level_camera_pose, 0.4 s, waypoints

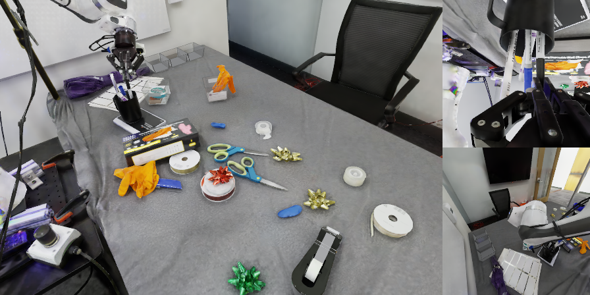R -372 404 862, 5 61 -79, 99 9 13, 10. Camera 590, -5 66 75, 100 7 0
R407601466505561421599509513010

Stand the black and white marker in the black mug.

R407604466504563423599509513000
